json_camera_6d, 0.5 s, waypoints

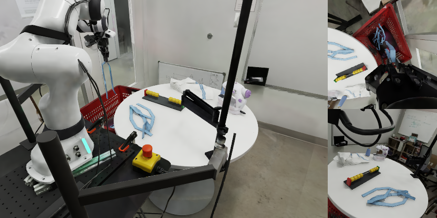R -403 -340 1322, -2 79 61, -55 -52 66, 20. Camera 687, 0 -84 -54
{"arm": {"position": [-0.403, -0.340, 1.322], "rotation": [-0.837, 0.321, -0.443, -0.547, -0.517, 0.659], "gripper": 0.020}}

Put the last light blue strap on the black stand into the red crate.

{"arm": {"position": [-0.404, -0.341, 1.323], "rotation": [-0.840, 0.318, -0.439, -0.542, -0.504, 0.673], "gripper": 0.000}}
